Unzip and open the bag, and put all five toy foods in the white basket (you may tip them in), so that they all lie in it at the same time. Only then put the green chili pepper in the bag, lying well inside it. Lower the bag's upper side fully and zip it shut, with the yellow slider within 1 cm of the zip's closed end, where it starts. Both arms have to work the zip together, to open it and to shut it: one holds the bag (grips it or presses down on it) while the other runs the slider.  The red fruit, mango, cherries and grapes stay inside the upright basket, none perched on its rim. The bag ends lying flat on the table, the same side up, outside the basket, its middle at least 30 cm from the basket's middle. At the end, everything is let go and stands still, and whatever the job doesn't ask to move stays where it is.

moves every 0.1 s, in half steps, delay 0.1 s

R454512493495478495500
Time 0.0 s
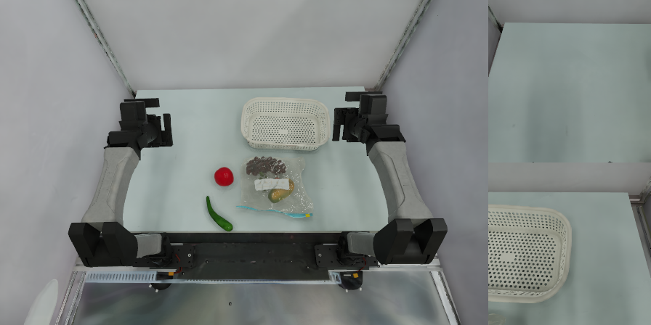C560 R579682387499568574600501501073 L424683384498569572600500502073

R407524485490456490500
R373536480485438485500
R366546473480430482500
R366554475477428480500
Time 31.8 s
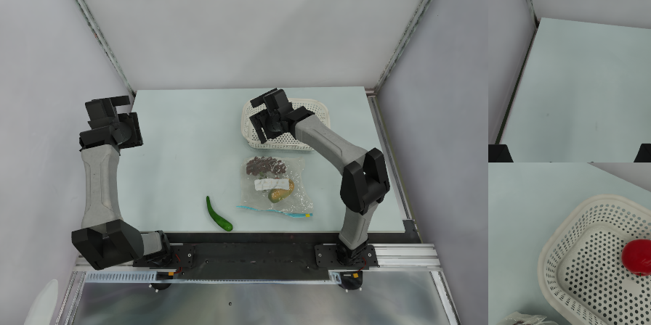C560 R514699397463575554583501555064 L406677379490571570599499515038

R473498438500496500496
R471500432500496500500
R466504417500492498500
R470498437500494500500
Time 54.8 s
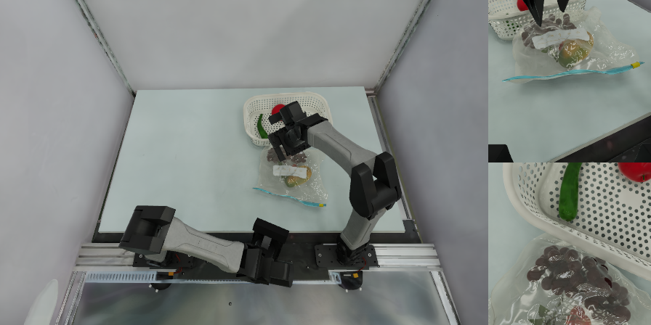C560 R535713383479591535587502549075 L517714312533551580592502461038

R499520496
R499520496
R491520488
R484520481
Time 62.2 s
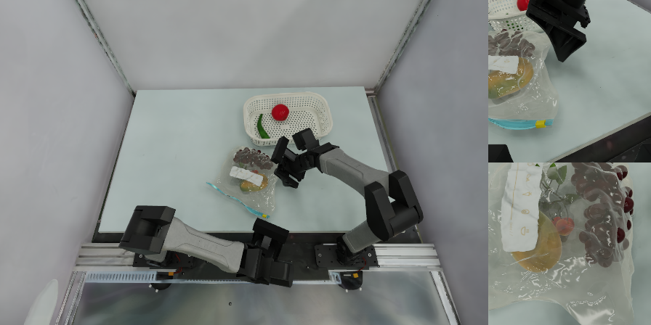C560 R533723365447583517535503594063 L517714312533551580592502461038

R505500487
R505500487
R504498491
R501496496
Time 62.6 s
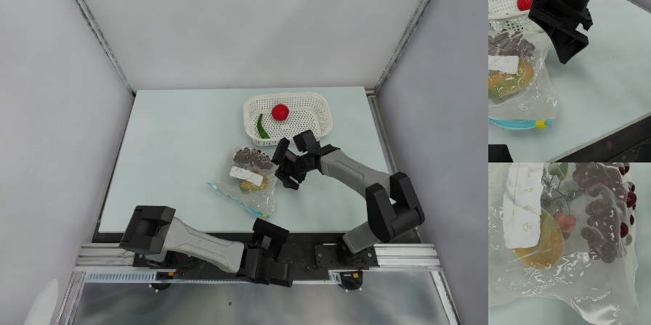C560 R534723364447583517536504593063 L517714312533551580592502461038

hold
hold
hold
hold
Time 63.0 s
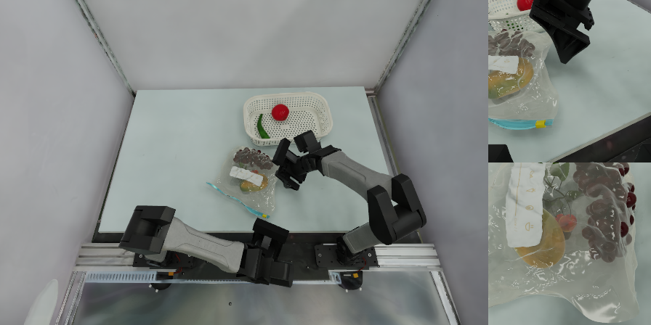C560 R534723364447583517536503593063 L517714312533551579592502461038

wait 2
R509478496
R520454490
R515426493
R502404512507500503500
R490410529511498506500
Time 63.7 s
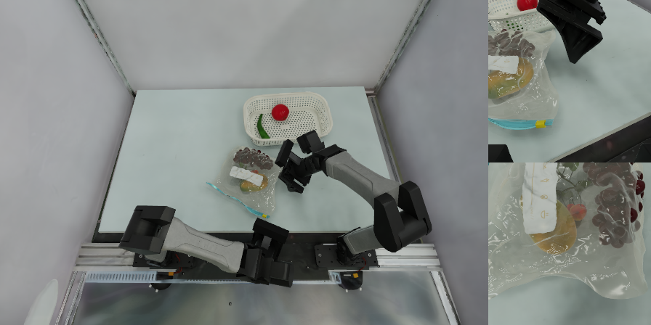C560 R537716359449585514536507593063 L517714312533551579592502461038

R467426538511506502500
R447444540504514497500
R454462532499514494500
R448484533494520491505 L493504506500502500500
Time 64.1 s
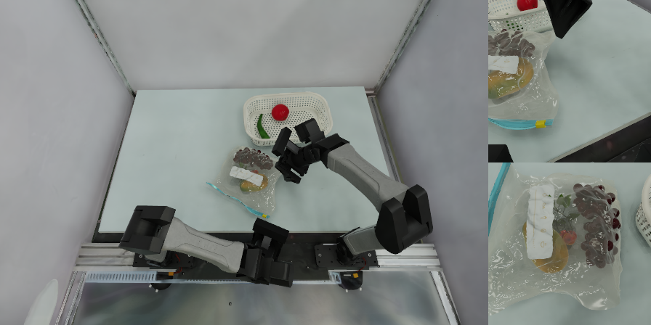C560 R530705364447583520538502592063 L517714312533551579592502461038

R442500535491526488505 L488508513500504500500
R427502542491528488500 L478510521501506504500
R423500543493530487500 L471506527501508506500
R426498546493532487500 L471498529500510502500
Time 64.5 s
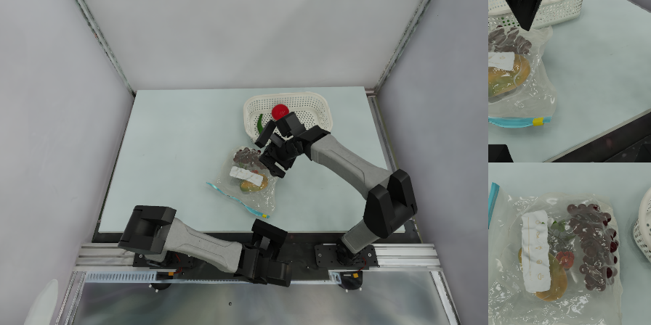C560 R520705368452585521545504589067 L517717312536551579591500459038

R426498544493532487500 L470498531501510504500
R424500547493534487506 L467504529502510508500
R422504545495534487506 L467506529502510508500
R427506544495532487500 L471506527501510506500
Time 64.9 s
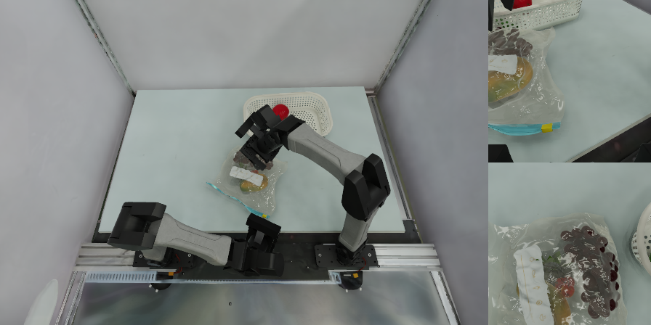C560 R508704373460589523557504582071 L514718316539550577589499455038

R444524534498526488500 L467506529501512506500
R461538529498520492500 L468508531501512506500
R478538521499512494500 L469506527502510508500
R485536517499508496500 L479502517502508508500
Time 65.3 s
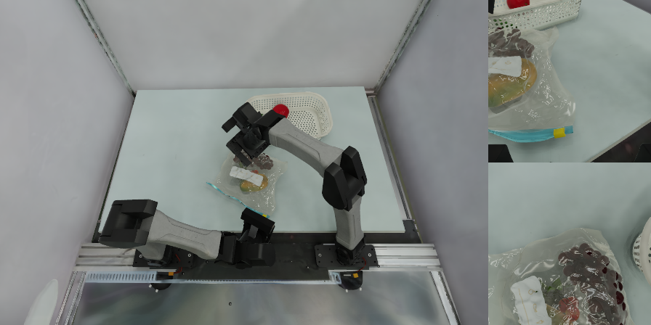C560 R500707377467591525566503575073 L510720321543550575587499451038

R489534515 L487498507499506506500
R492532510 L491496506
R498542502498502492500 L491494506
R504548497496500491500 L491494508
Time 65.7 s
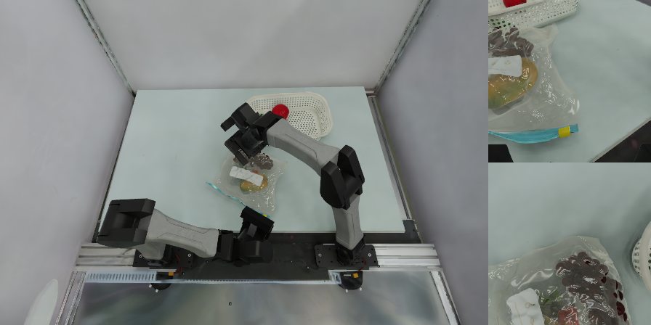C560 R498708379466590528567503574073 L510720321544551574586501448038

R505548497496500491500 L491496506
R505546495496500493500 L493500504
R503544495496500493500 L494502501
R505542495496500493500
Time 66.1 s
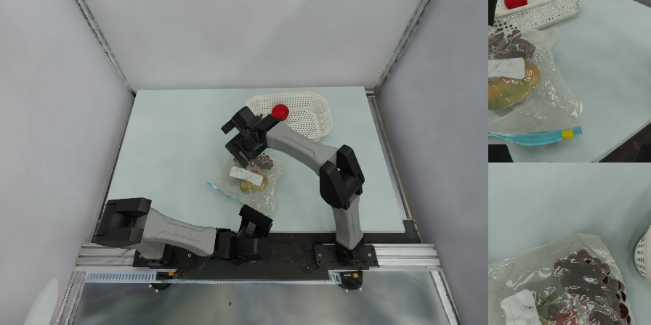C560 R498712379467590527568503574073 L509720321544551574586501448038

R502532498497500495500
R502528498497500495500
R502526498496500493500
R504526497496500493500
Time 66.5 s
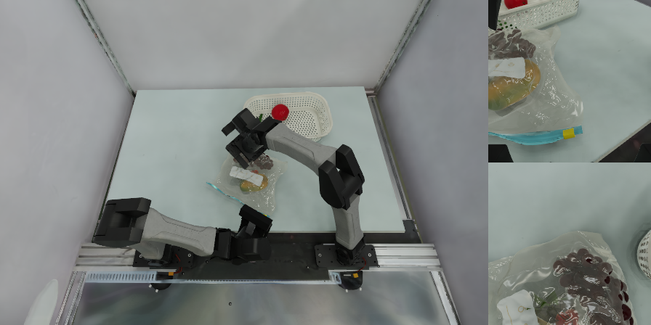C560 R498713379466590527568503574073 L509720321544552574586501448038

R502524498496500493500
R504526497496500493500
R502524498497500495500
R502524498497500495500
R504524497497500495500
R502522498497500495500
R504522497497500495500
R502522498497500495500
R502522498497500495500
R504522497497500495500
R504522497497500495500
R502522498497500495500
R504522497497500495500
R504522497497500495500 L504508507502496500496
R502522498497500495500 L507516515502492500500
R504522497497500495500 L508526521500488500493
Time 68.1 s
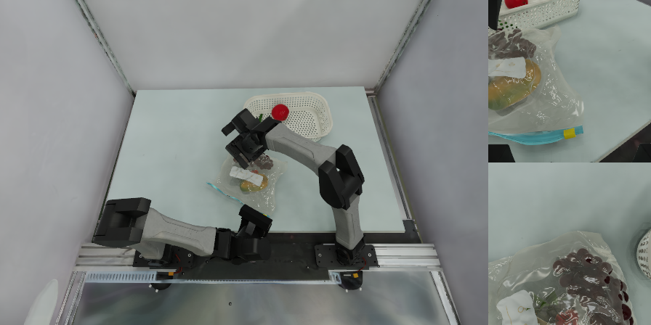C560 R498713379467590528568502574073 L509720322543552574586501449034

R504522497497500495500 L509532523500486500500
R502522498497500495500 L512524516502488500500
R504522497497500495500 L512510510501492496500
R502522498497500495500 L513502505501494496500
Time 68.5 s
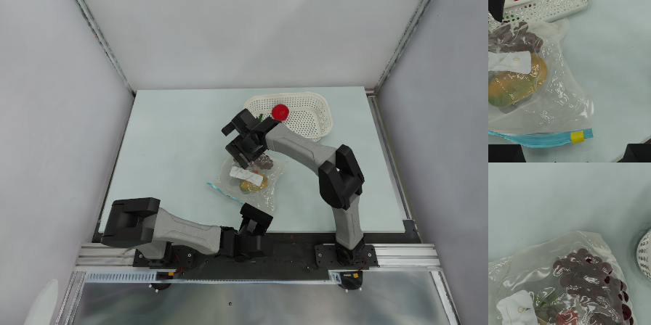C560 R498713379467590528568502574073 L508724325539553576588503453028

R502522498497500495500 L517498511503496495500
R504522497497500495500 L519498514503496495500
R502522498497500495500 L522500518
R502522498497500495500 L520502518
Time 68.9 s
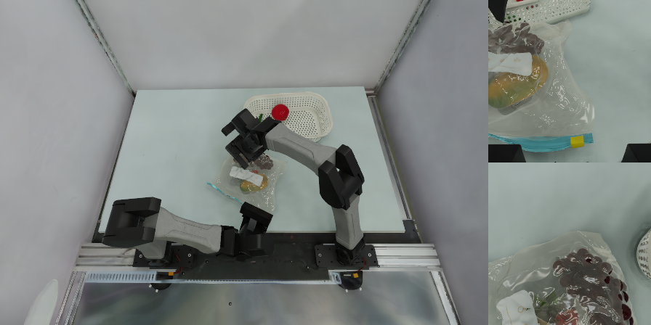C560 R498713379467590528568502574073 L509724326538552576589500455028

R504522497497500495500 L519502514
R504522497497500495500 L521500512
R504522497497500495500 L525498513
R504522497497500495500 L524500509
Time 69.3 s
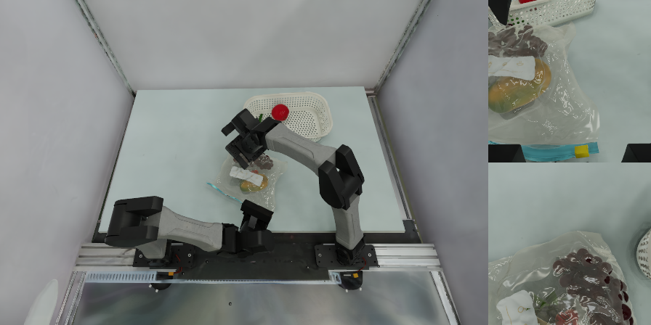C560 R498713379467590528568502574073 L509724328537551577590501456028

R504522497497500495500 L524500505
R504522497497500495500 L522500506
R504522497497498495500 L522498506500500498493
R504522497497498495500 L525496503500502498493
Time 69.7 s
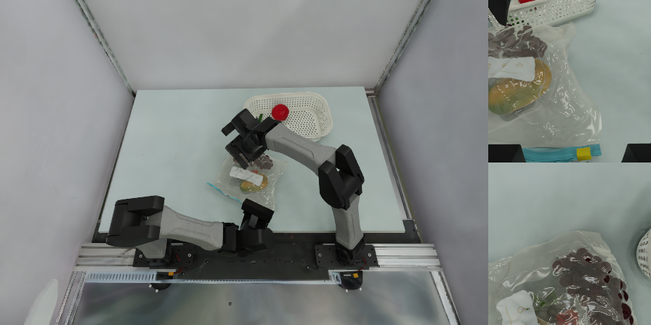C560 R498713379467590528568502573073 L509725329537552577590502456024

R504522497497500495500 L525496503500502498487
R504522497497500495500 L521494504499500496492
R504522497497500495500 L517492505499500496491
R504522497497498495500 L508492507502498498495
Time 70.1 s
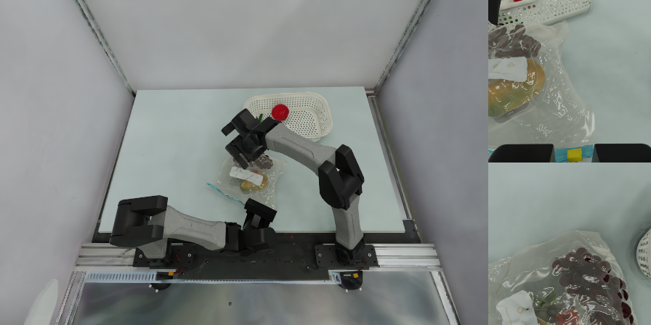C560 R498713379467590528568502573073 L512725329538553576589502454006

R504522497495498495500 L505494505502498498495
R504522497495498495500 L503494505
R504522497495498495500 L503494505
R504522497495498495500 L503494505
R504522497495498495500 L503494504
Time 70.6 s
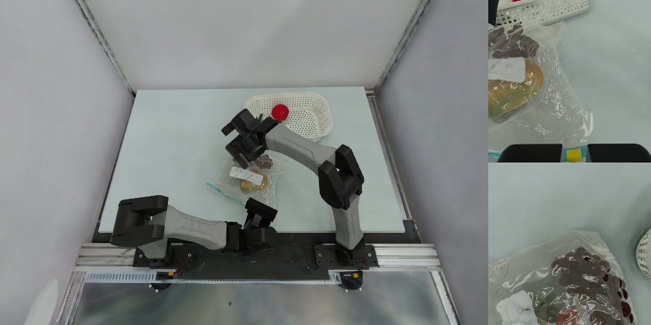C560 R498713379467590528568502573073 L512725329538553576589501454000

R504522497495498495500 L501494504
R504522497495498495500 L501494504
R504522497495498495500 L501494504
R504522497495498495500 L501494504
R504522497495498495500 L501496504
R503522495495498495500 L500496502
R504522497495498495500 L498496502
R503522495495498495500
R503522495495498495500
R503522495495498495500
R503522495495498495500
R503522495495498495500
R503522495495498495500 L496498491502500500518
R503522495495498495500 L490496482502500500518
R503522495495498495500 L484492475500500500525
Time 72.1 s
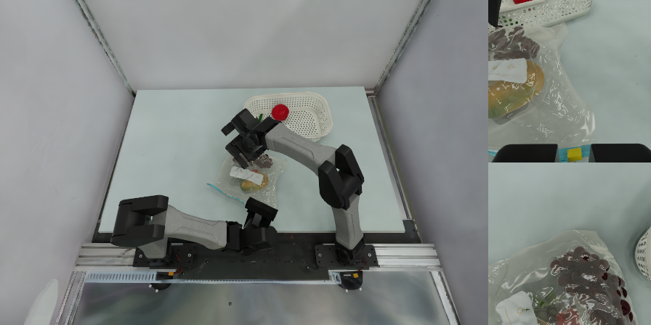C560 R498713379467590529568502573073 L512724330537551578590502456021

R503522495495498495500 L485490468498500498507
R503522495495498495500 L489488466495502497506
R503522495495498495500 L495494468493504495500
R503522495495498495500 L490496463493506497508
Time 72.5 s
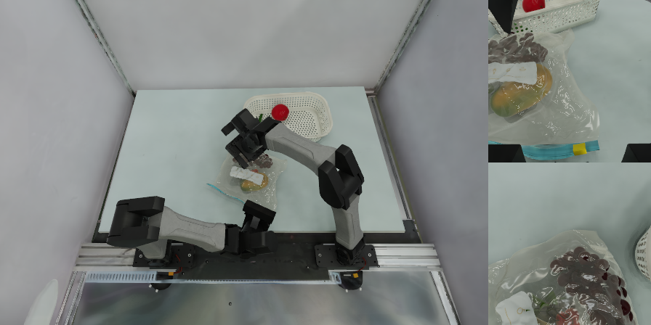C560 R498713379467590529568502573073 L510721328535548580591503458028

R503522495495498495500 L485496456492506500508
R503522495495498495500 L487498460492506500505
R503522495495498495500 L496502470491506498500
R503522495495498495500 L497508478489506498500
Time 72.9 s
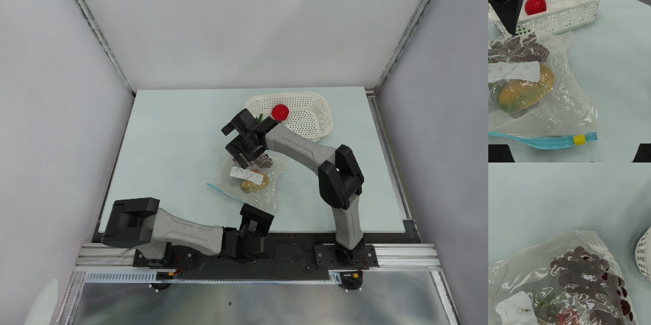C560 R498713379467590529568502573073 L509719326536548580591503458037

R503522495495498495500 L495512478490506502500
R503522495495498495500 L495512477490508502500
R503522495495498495500 L495512477490508502500
R503522495495498495500 L496514480490508502500
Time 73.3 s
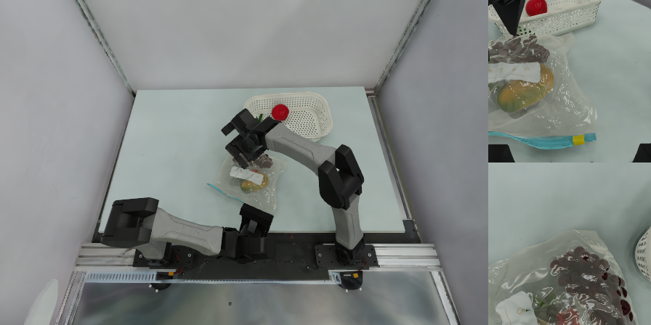C560 R498713379467590529568502573073 L509719325536548580591502458037

R503522495495498495500 L495516485493506504500
R503522495495498495500 L494516489495504505500
R503522495495498495500 L492514493
R503522495495498495500 L493510497
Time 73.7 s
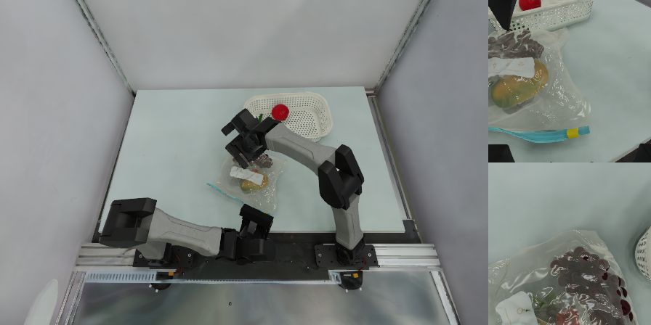C560 R498713379467590529568502573073 L509719323538551577590500456037

R503522495495498495500 L492508502
R503522495495498495500 L492508502
R503522495495498495500 L494506501
R503522495495498495500 L496504503
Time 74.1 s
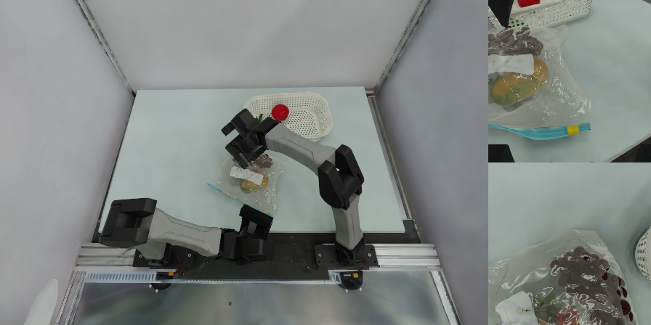C560 R498713379467590529568502573073 L509720323538551577589501455037

R503522495495498495500
R503522495495498495500
R503522495495498495500
R503522495495498495500
R503522495495498495500 L506508511500496500500
R503522495495498495500 L512516520500494500500
R503522495495498495500 L520524526500492500493
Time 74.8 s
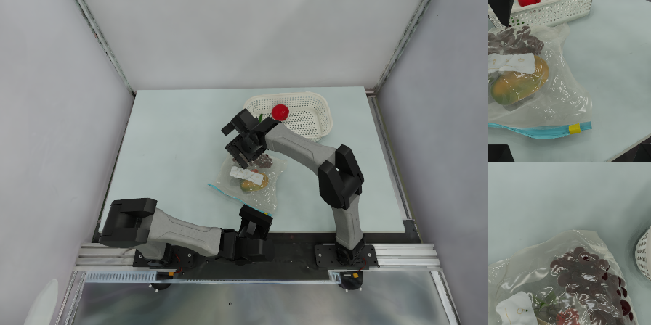C560 R498713379467590529568502573073 L509721323538551577590501456037

R503522495495498495500 L520526528500492502493
R503522495495498495500 L519516523500494500500
R503522495495498495500 L517504513
R503522495495498495500 L518496508
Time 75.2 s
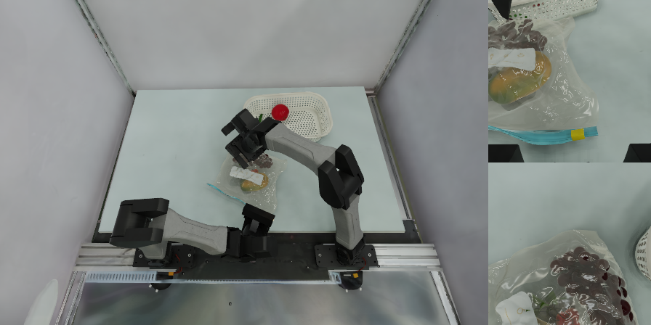C560 R498713379467590529568502573073 L509725326534552579591502459030

R503522495495498495500 L519494512
R503522495495498495500 L522494518
R503522495495498495500 L523496522
R503522495495498495500 L523496522
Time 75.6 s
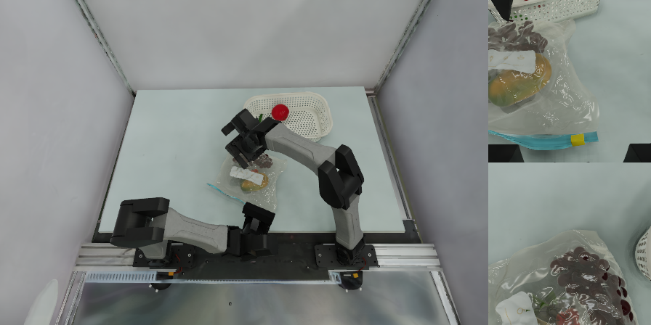C560 R498713379467590529568502573073 L510725328534551579592501460030

R503522495495498495500 L522496516
R503522495495498495500 L524494515
R503522495495498495500 L526494517
R503522495495498495500 L524492515
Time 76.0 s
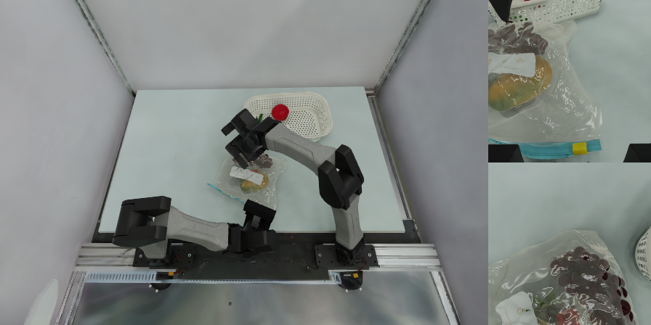C560 R498713379467590529568502573073 L511726330534552579591502460030

R503522495495498495500 L523492512
R503522495495498495500 L524490507
R503522495495498495500 L524490507499500496493
R503522495495498495500 L524490509501500496493
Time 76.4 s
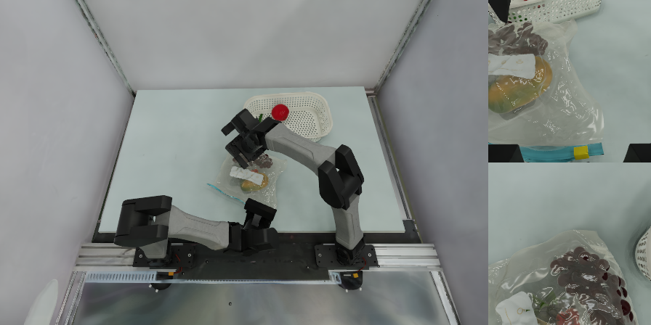C560 R498713379467590529568502573073 L511726330534552579591503459024

R503522495495498495500 L524488509501500496487
R503522495495498495500 L518490508500500498490
R503522495495498495500 L512492510502498498491
R503522495495498495500 L506490511504498497495
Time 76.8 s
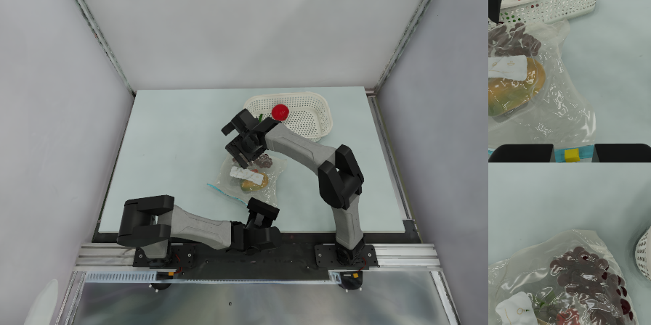C560 R498713379467590529568502573073 L513726330535553577591501458005

R503522495495498495500 L504492507
R503522495495498495500 L502492508
R503522495495498495500 L502492508
R503522495495498495500 L502492508
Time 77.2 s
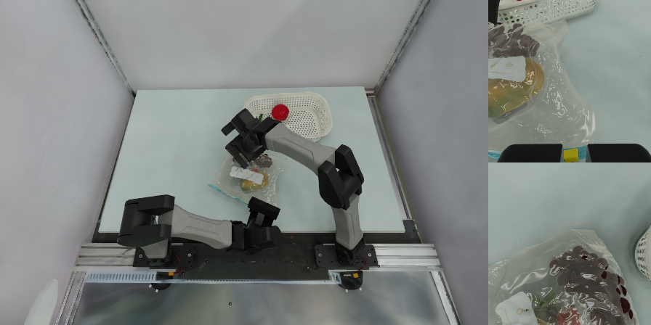C560 R498713379467590529569501573073 L514726331535553577591502458000

R503522493495498495500 L501494506
R503522493495498497500 L499494506
R503522493495498497500 L499494504
R503522493493498495500 L499494504
R503522493493498495500 L499494504
R503522493495498497500 L499496504
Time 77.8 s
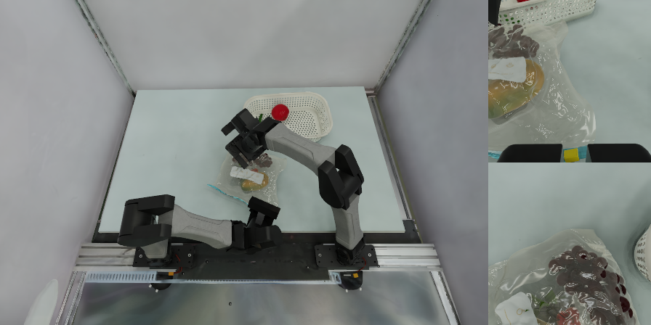C560 R498713379468590529569501573073 L514725331535552578591501458000

R503522493493498497500 L500496502
R503522493493498495500
R503522493493498497500
R503522493493498497500
